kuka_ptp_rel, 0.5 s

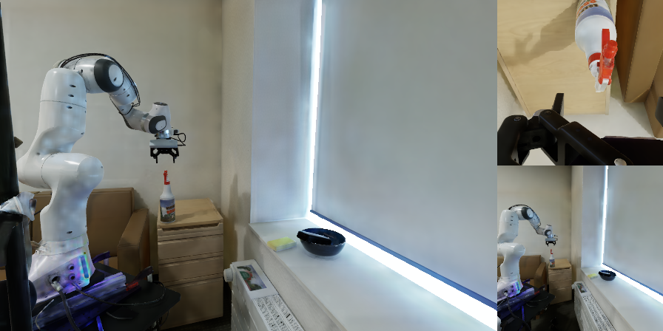R joints 15 9 3 -114 15 145 -33, 642 234 363, 32 27 -91, -63 78 0, 89. Camera -390 -822 528, 88 45 -12, 45 -89 2

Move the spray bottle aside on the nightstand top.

PTP_REL {A1 1.05, A2 5.51, A3 0.35, A4 3.17, A5 -1.61, A6 2.93, A7 3.25}
GRIP(64.8)
